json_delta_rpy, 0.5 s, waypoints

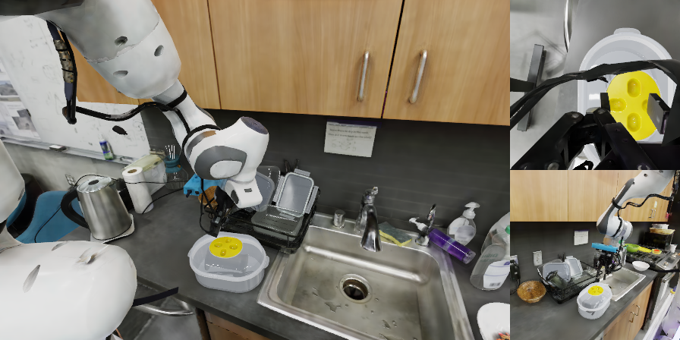R 406 10 216, -5 39 -92, 99 16 2, 43. Camera -57 -327 697, 81 36 -47, 38 -92 -6

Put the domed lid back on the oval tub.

{"arm": {"position": {"x": 3.1, "y": -0.9, "z": -0.1}, "rotation": {"roll": -0.1, "pitch": 0.0, "yaw": 0.1}, "grip": 0.47}}
